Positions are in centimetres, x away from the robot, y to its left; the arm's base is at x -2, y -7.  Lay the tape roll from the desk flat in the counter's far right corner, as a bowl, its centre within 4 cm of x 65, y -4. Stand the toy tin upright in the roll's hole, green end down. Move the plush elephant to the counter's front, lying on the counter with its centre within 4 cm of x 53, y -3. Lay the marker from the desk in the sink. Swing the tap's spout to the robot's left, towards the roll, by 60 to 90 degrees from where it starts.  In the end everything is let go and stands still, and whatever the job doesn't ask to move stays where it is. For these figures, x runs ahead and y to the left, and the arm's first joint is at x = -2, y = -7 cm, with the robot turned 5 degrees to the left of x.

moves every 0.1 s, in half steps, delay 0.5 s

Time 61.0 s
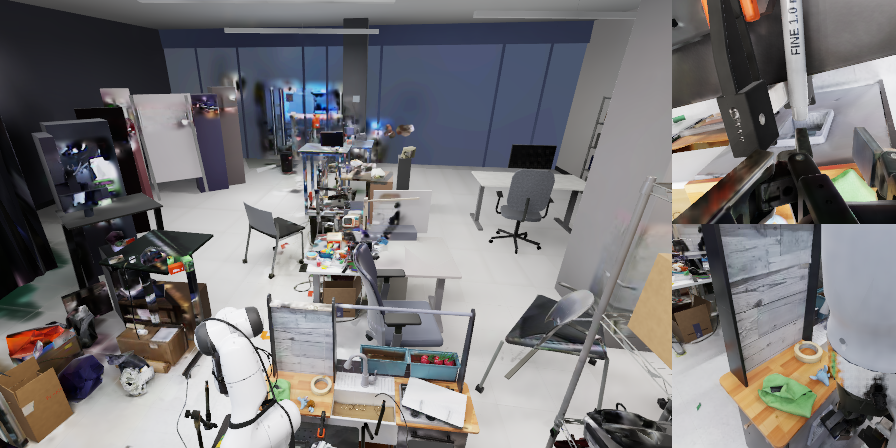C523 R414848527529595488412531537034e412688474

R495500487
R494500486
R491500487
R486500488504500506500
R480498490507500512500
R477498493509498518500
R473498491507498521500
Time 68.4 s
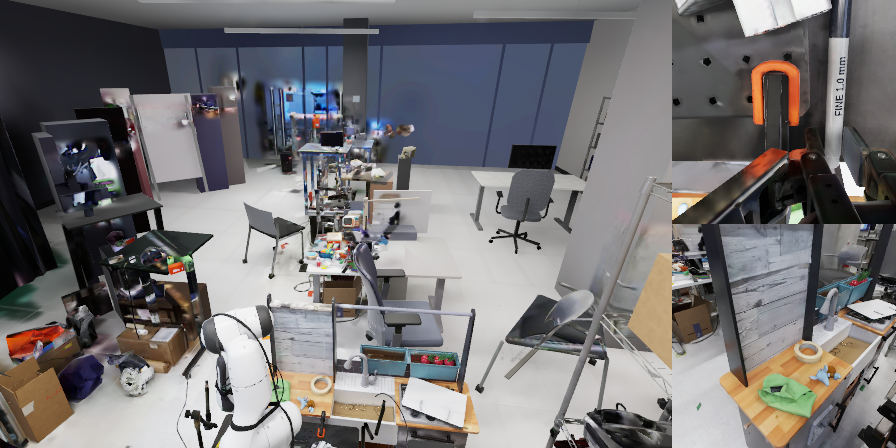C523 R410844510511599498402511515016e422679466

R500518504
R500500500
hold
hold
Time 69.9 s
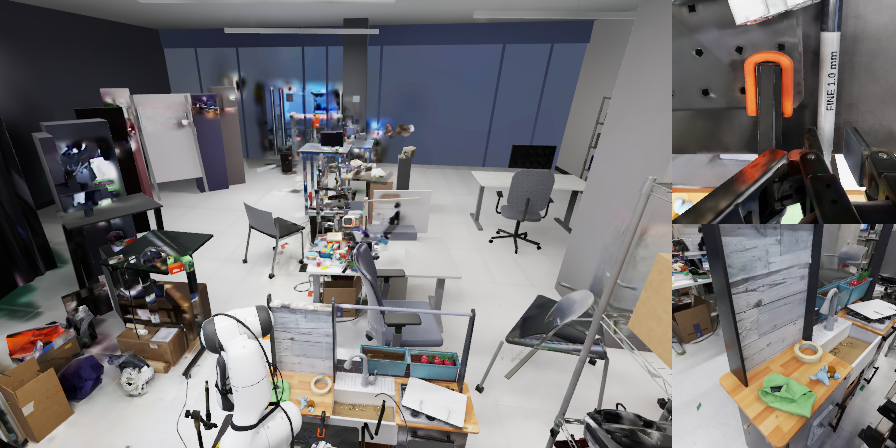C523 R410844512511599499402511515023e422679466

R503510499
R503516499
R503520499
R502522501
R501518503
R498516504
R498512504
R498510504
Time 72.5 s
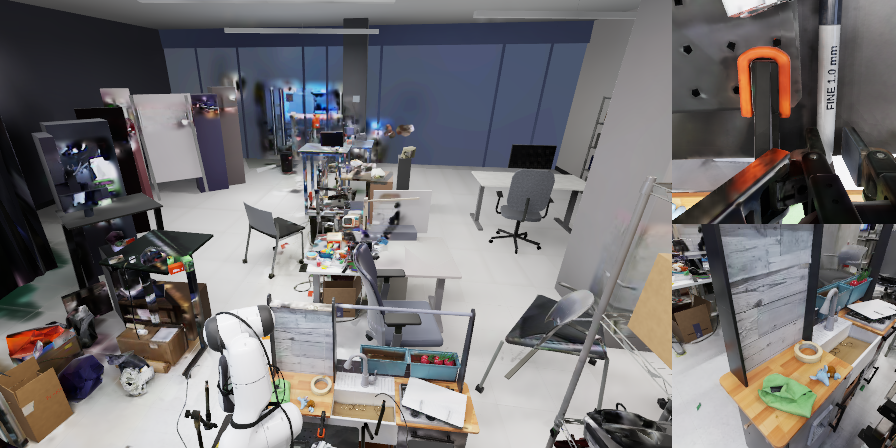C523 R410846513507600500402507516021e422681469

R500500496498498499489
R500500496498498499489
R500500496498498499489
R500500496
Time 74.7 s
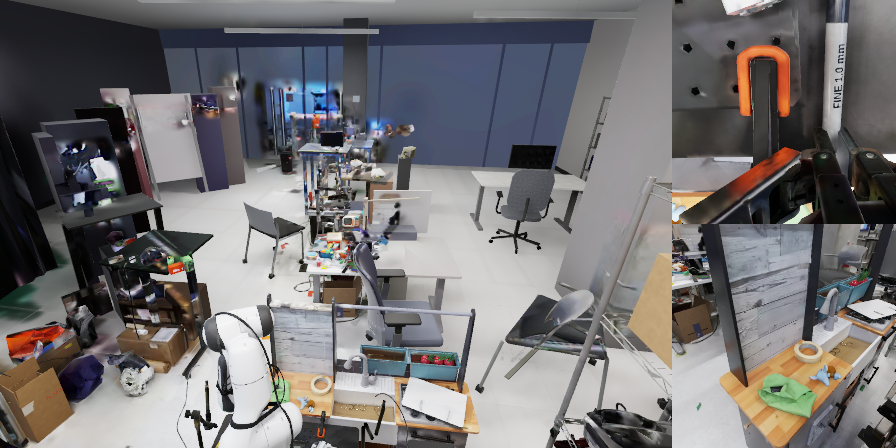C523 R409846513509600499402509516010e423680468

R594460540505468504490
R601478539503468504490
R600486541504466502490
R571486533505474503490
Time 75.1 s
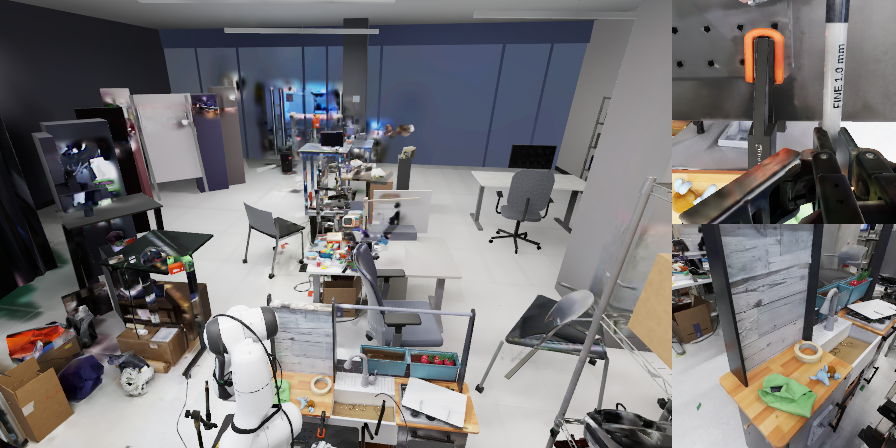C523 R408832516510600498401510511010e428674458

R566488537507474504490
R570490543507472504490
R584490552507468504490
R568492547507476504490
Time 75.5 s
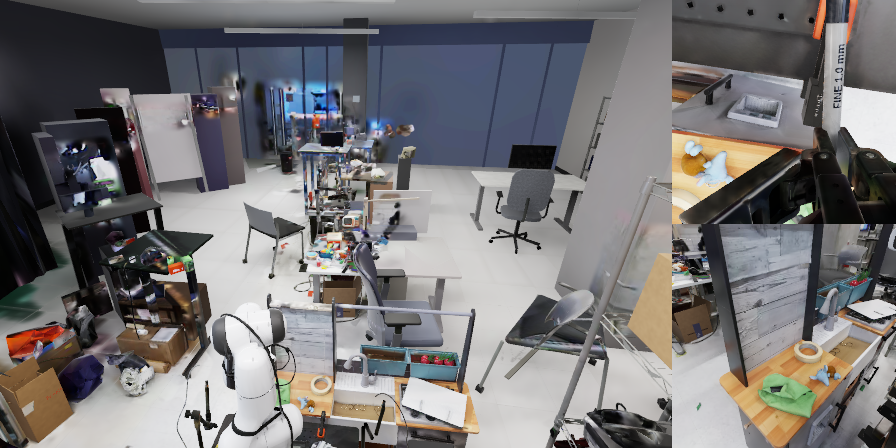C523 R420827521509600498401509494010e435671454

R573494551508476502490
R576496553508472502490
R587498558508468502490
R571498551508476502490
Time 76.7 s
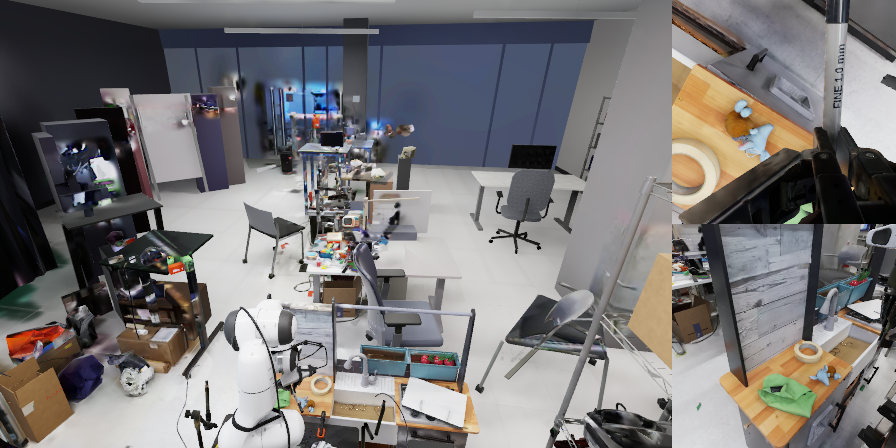C523 R452828532506600499412505453010e442673461

R575526552509476500490
R578530554509474500490
R585536558509470500490
R573530551508478497490
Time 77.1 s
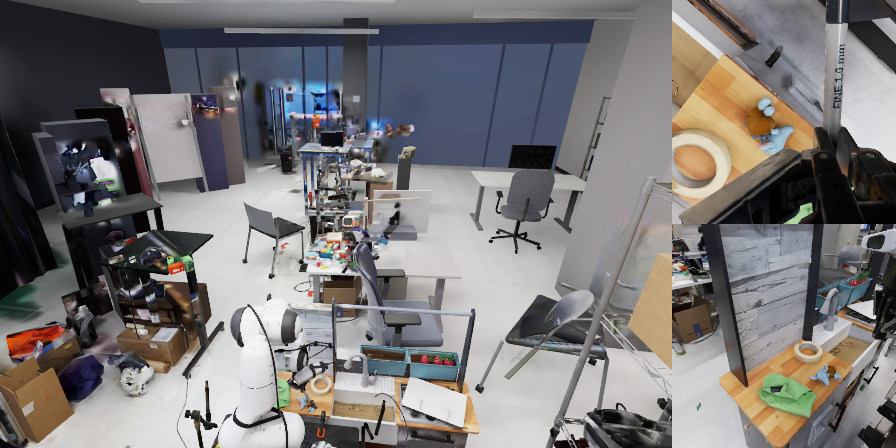C523 R462831536505600500419504441010e445676466

R575534552508478497490
R575538552508476497490
R582544556509472500490
R572536549509478500490
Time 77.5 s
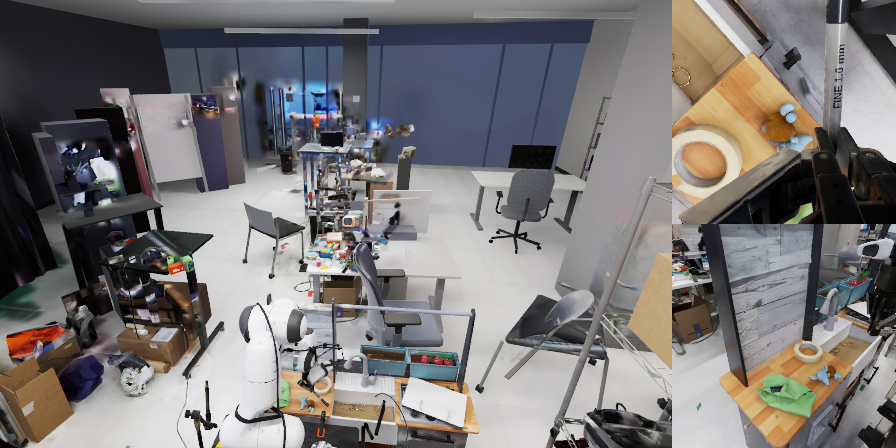C523 R472835540504600501428503431010e449680472

R578538550510478498490
R580540550508476497490
R584544555508472497490
R572536549508478497490
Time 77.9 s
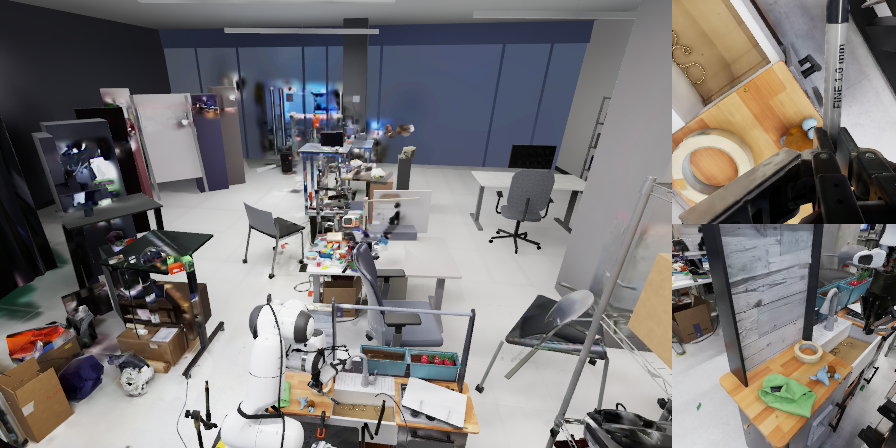C523 R481841544503600501437503422010e455685478

R576538549508476497490
R581540549508474497490
R589544550508472497490
R576534544506478496490
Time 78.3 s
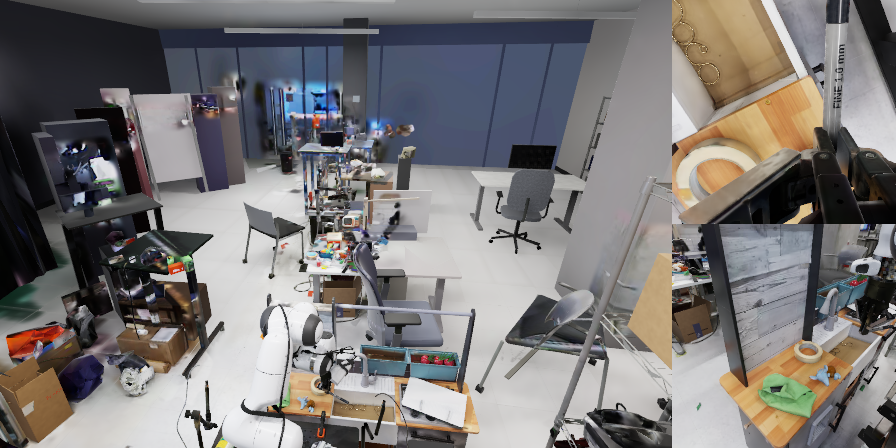C523 R490847548502600501447502415010e462692483

R579540543505478498490
R579542543504476497490
R586548547503472499490
R574538541505478498490
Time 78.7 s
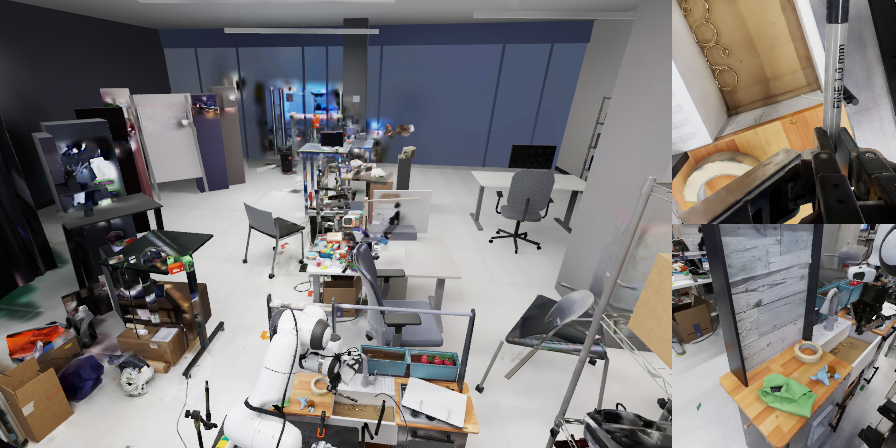C523 R499854553501600502458503409010e469699487

R568550538505482498490
R563562535505484498490
R560574536504482497490
R551560532504486497490
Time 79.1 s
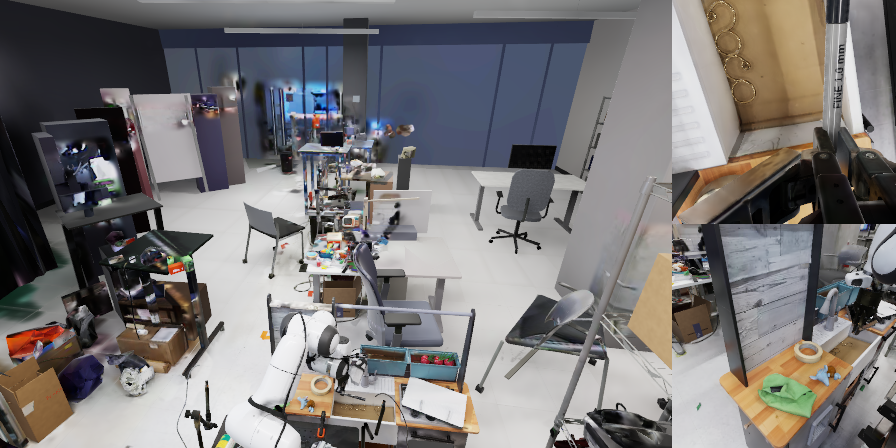C523 R508860557501600503469503405010e476707490

R541568529504492497490
R534574526505494498490
R531584524505496498490
R528568520505498498490
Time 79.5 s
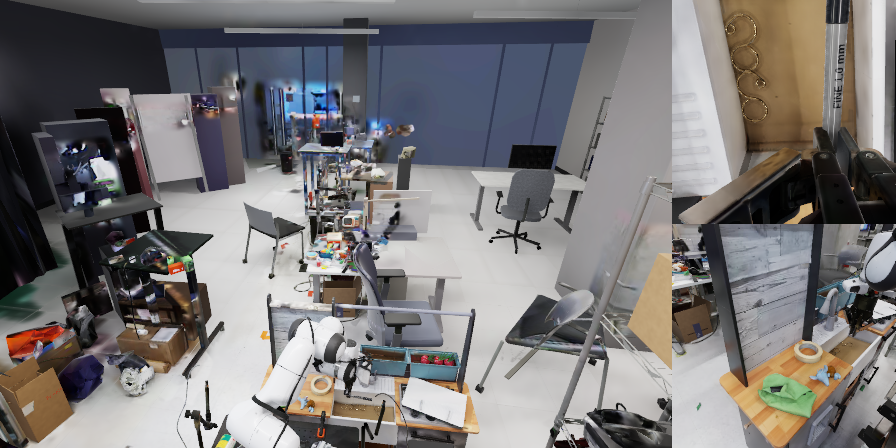C523 R516868560500600503478503402010e482716492

R530572521506498496490
R529570523506498496490
R529568523506500496490
R527562522506500496490
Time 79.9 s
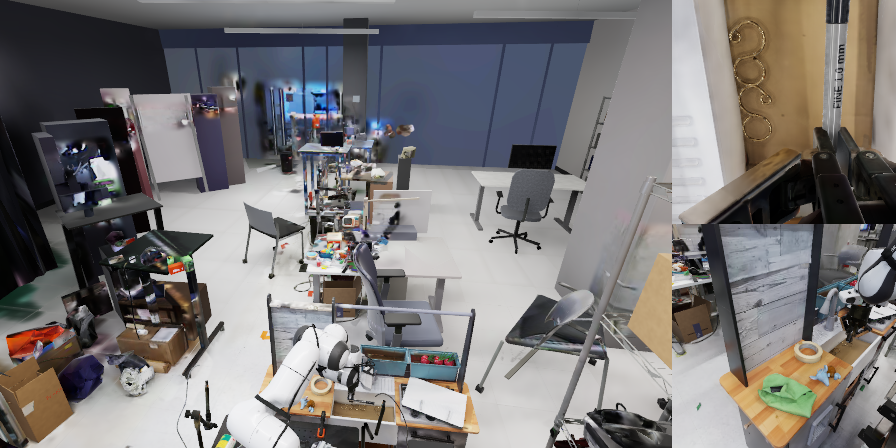C523 R519880562500600502483502402010e485727494

R527548522507500495490
R525538521507500495490
R525528521507498495490
R524522519507498495490
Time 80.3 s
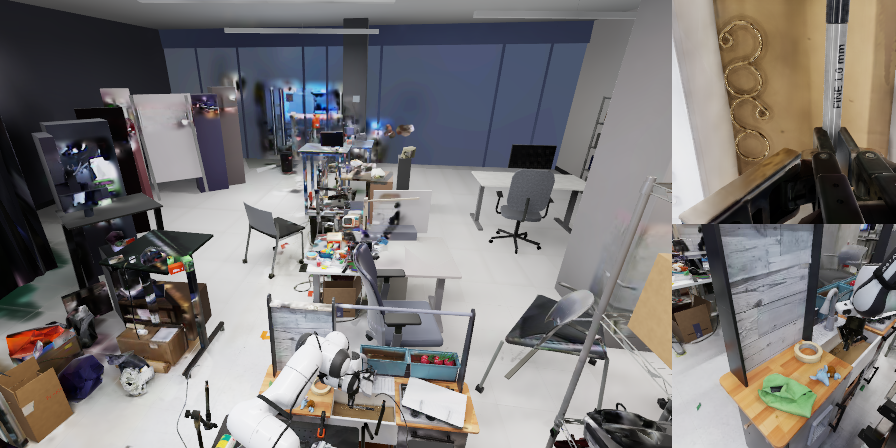C523 R519891562499600502483501401010e486737496

R522518518506500496490
R521516517506500496490
R522514515506500496490
R521514512506500496490
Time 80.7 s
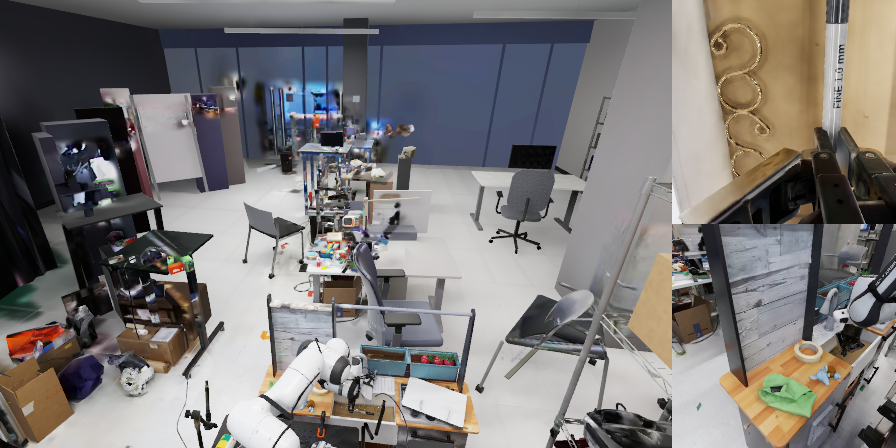C523 R520900563499600502483502401010e486746496

R521512512506500496490
R521506512506498496490
R521502512506498496490
R521496512506500496490
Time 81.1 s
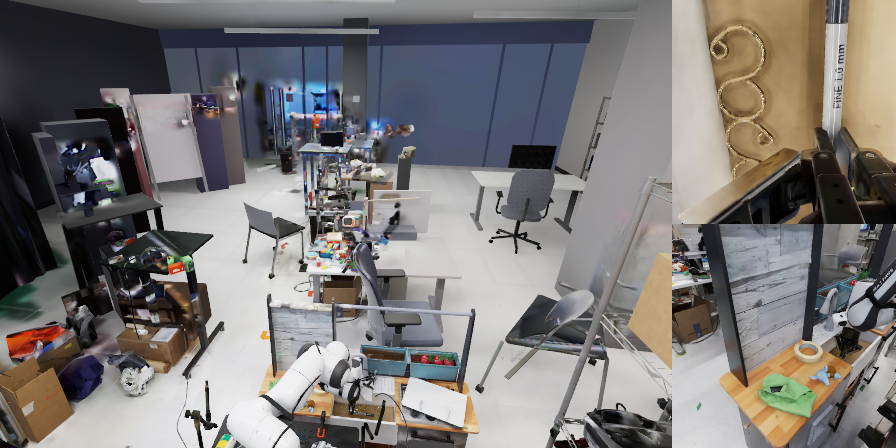C523 R520903564499600502483502401010e486750497

R520494510506500496490
R520494510506500496490
R520494510506500496490
R518494509506500496490
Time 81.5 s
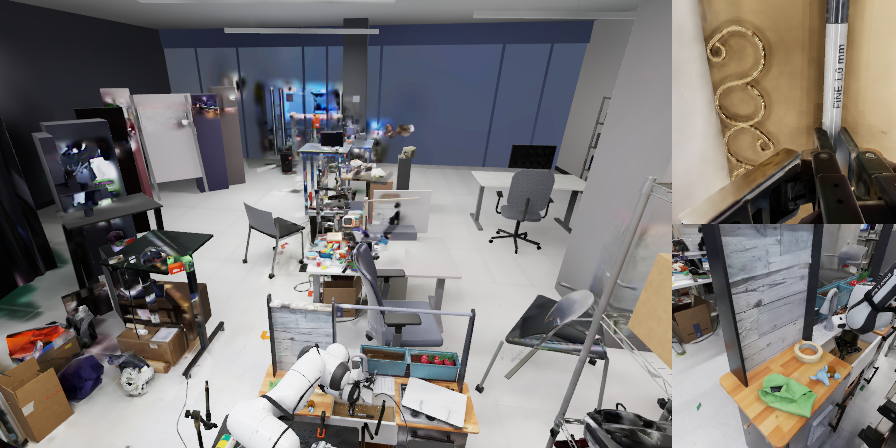C523 R520906564499600502483502401010e486752496

R513496506
R505498503
hold
R496502500
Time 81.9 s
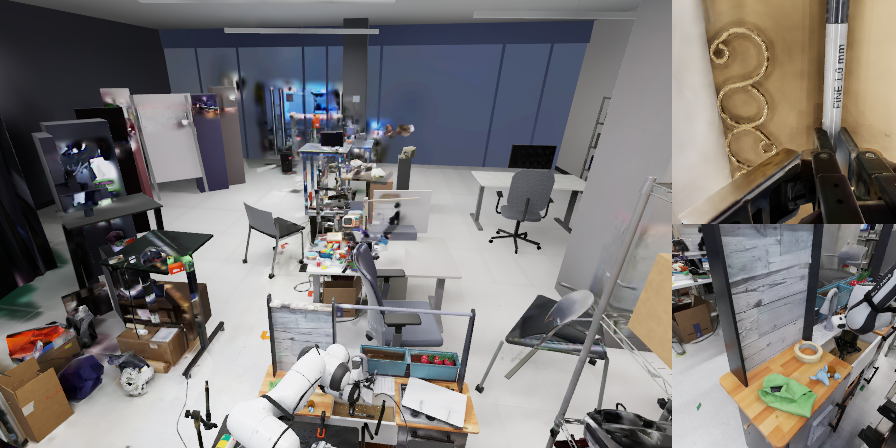C523 R521906564500600503484503401010e486753496

R496500500
hold
hold
hold
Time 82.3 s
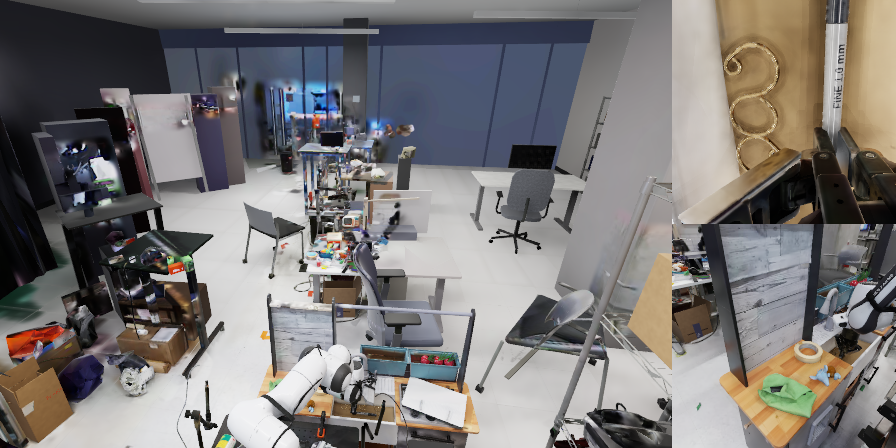C523 R523905565501600505484505401010e488753496

hold
R499498497498500499514
R499498497498500499513
R499498497498500499513
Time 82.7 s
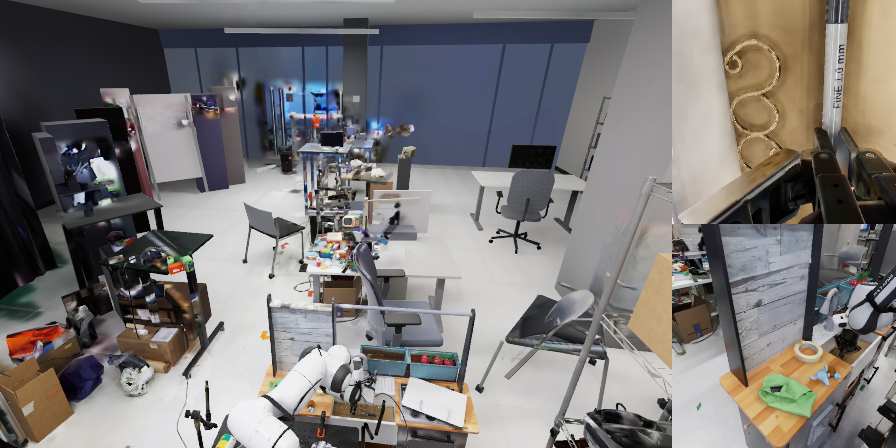C523 R523905566501600506484506401010e488753495

hold
hold
hold
R502498496
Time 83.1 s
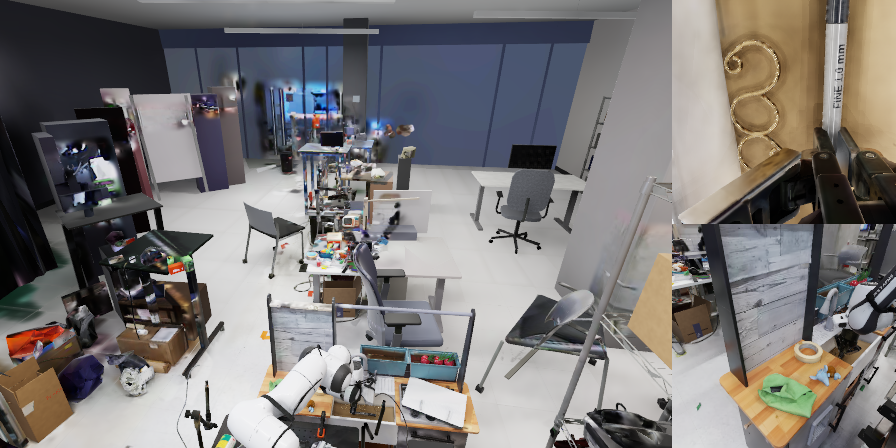C523 R523905566501600506484506402015e488753495

R502498496
hold
hold
hold
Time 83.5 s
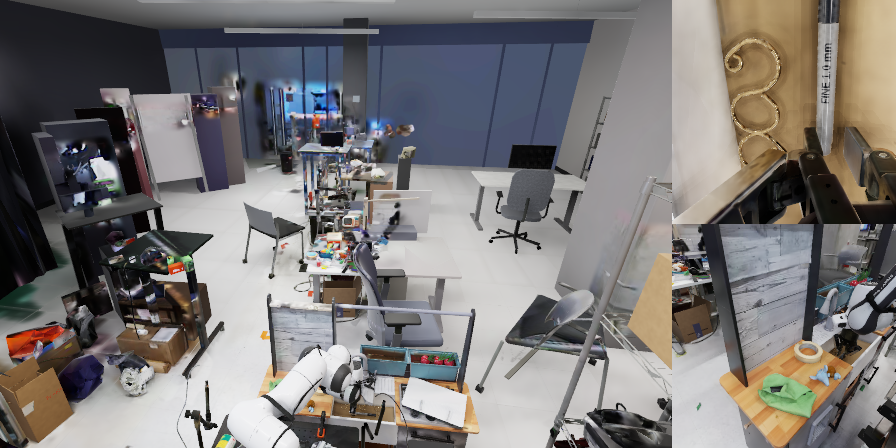C523 R522905566501600506484506402023e487753496

R498478499
R498458499
R498420499
R497390496
R495364493499500502504
R489350486
R473348469496500503530
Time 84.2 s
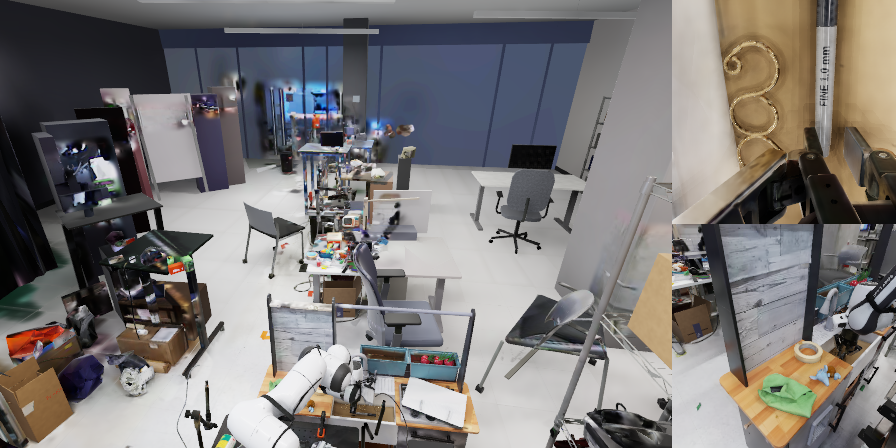C523 R523905565502600505484506401023e487752496

R459350456496500505527
R447354445496500505540
R440356441496498505540
R452394452497498505533
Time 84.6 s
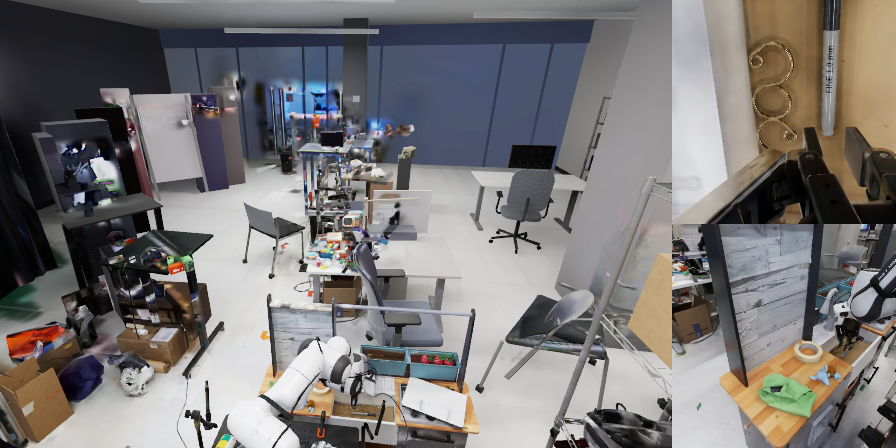C523 R524891568503600507484507402026e487741495

R468432466498498504523
R481468480498498504513
R489490490
R495498497
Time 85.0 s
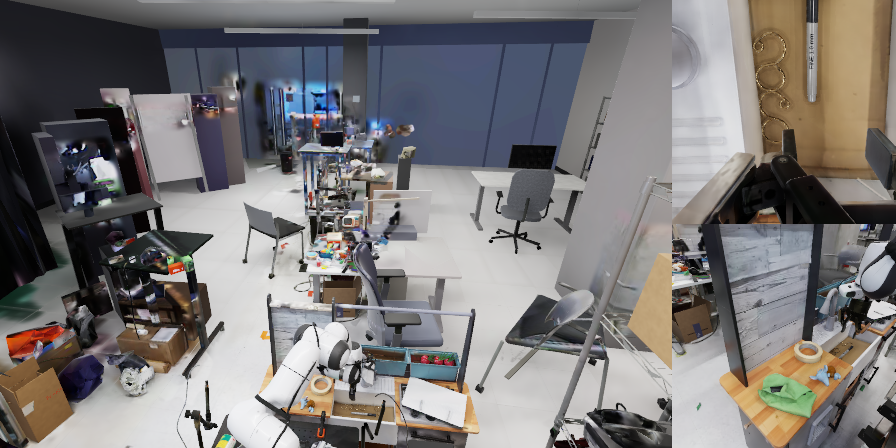C523 R521871564503600506483506402056e485721492

R498498504
R501496507
R502496505
R504496506
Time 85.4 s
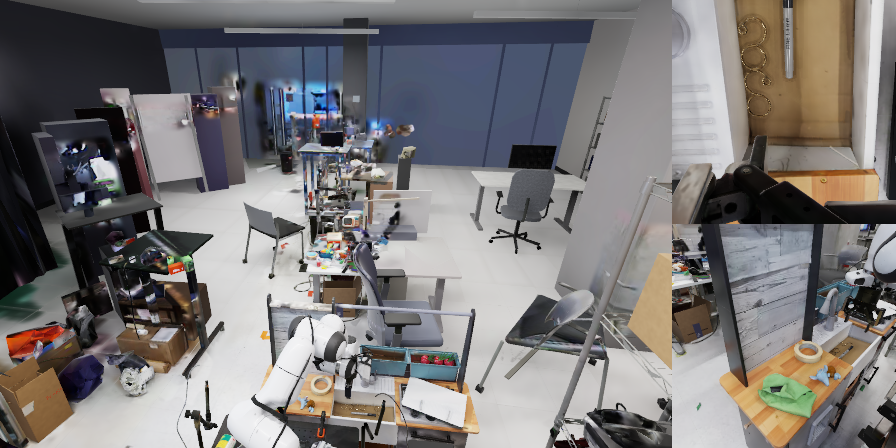C523 R516860559502600505484505401084e482709488

R504498506
R502498505
R502500505
hold
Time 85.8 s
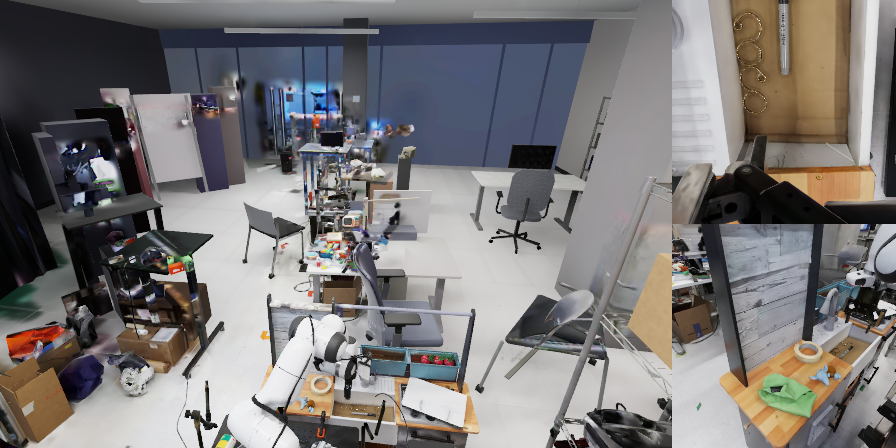C523 R515860559501600505484505401084e482709487

hold
hold
hold
R497502501e497500501
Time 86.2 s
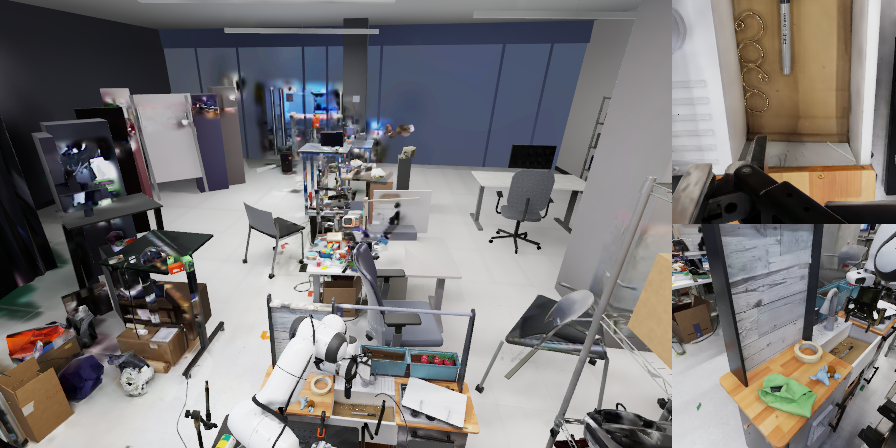C523 R515860559501600505484505401084e483709487

R486498502500504500500e492496503
R471494504499508502500e484490505
R450486507496514503500e472482506
R426478506496522505500e459472507
R404468504494528504500e445462507
R386458500493534505500e434452503
R372452493491540505500e425444499
R361446483491544505500e419438493
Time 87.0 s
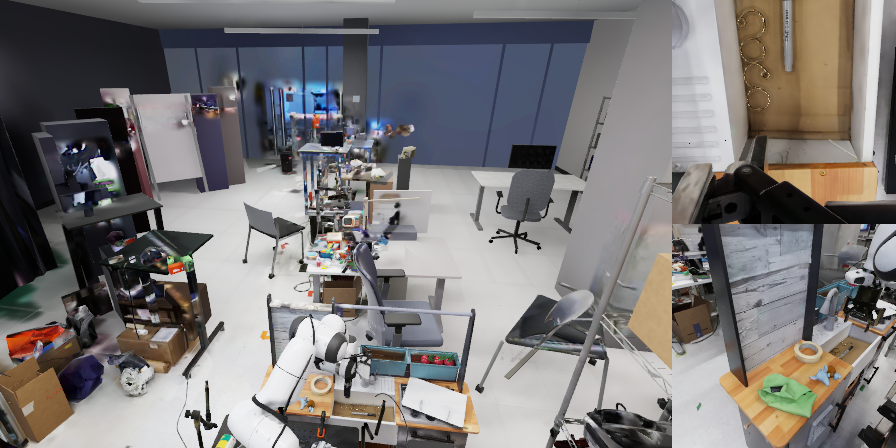C523 R514860560501600505483505402084e482709487

R352442474489548504500e413434486
R347440463487550503500e408430479
R342438454486554502500e405428471
R339436443486556502500e404428464
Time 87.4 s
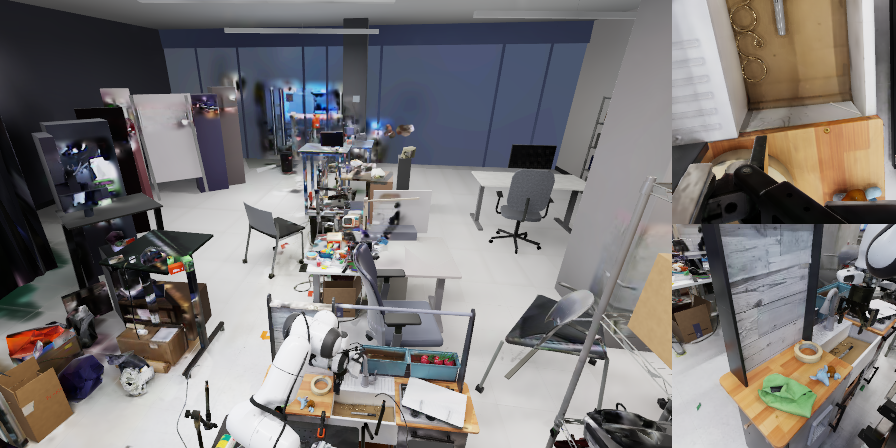C523 R501857563498600502472501404084e476706489

R337434433485558499500e404426455
R337432420483560498500e407426445
R339432410484562497500e411428436
R342432400482562496500e416430425
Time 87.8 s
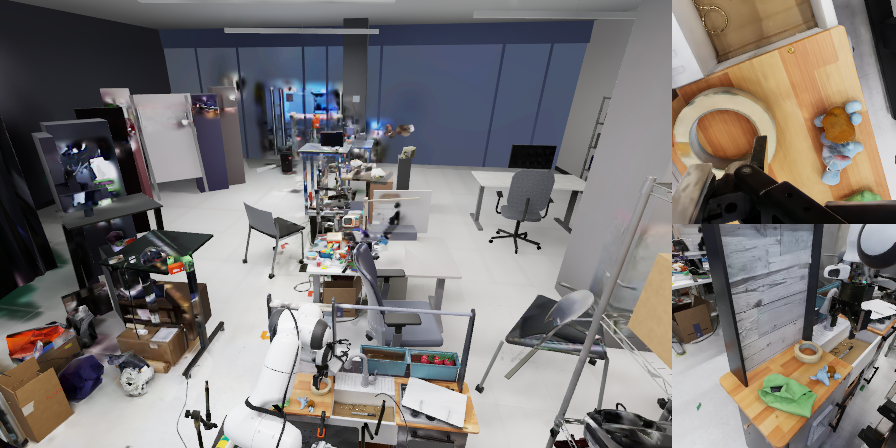C523 R478850562495600496453495412084e465698488

R349434390483562494500e423432420
R355436382481562493500e431436413
R366438374482562491500e441440406
R375440369483562489500e451442405
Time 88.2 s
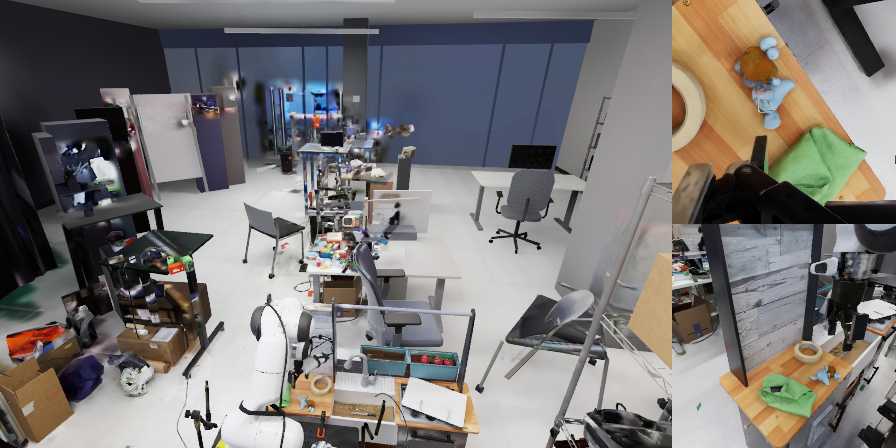C523 R452843554492599489432487428084e452690484

R386442366481562488500e462446401
R395446364481560488500e471452401
R406448365482556487500e480456401
R419452366484554488500e490460403
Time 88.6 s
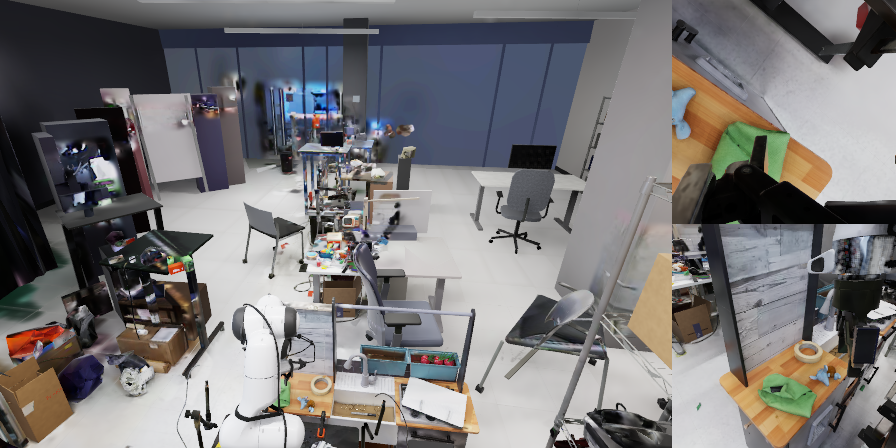C523 R427835540491598481414482451084e440682475

R428456371485552486500e499464408
R438458376486548487500e506468411
R449462386486546487500e511472419
R458464395488542488500e517476426
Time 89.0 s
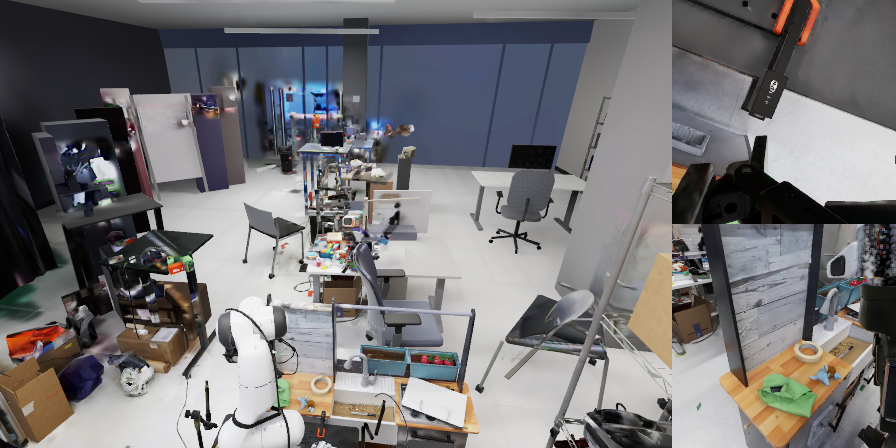C523 R408828520490595472404484478084e433676464

R465468407489538490500e519480434
R473472420491534491500e520484441
R477476433493528492500e520486450
R481480448495524493500e518490460
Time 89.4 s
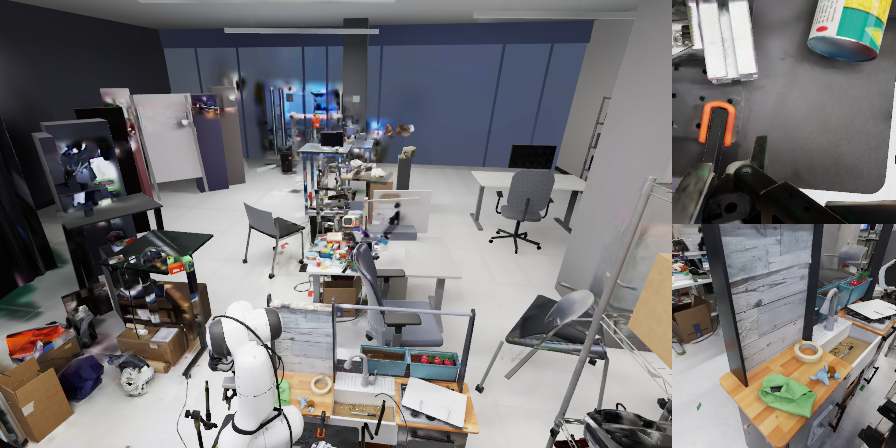C523 R396824501491593465400491501084e431672454

R484484465497520496500e515492469
R489488481498516499500e513494478
R493490492500512500500
R495490497502510501500
